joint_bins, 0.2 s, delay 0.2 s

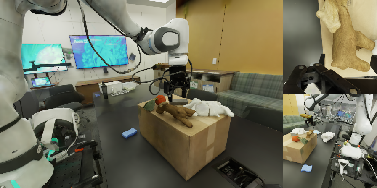R joints 2 19 -3 -104 0 124 85, 637 -2 384, 0 0 -100, 100 6 0, 80. Camera 281 -444 596, 34 89 -30, 92 -37 -7

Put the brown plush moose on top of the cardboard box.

128 120 128 127 128 121 128 254
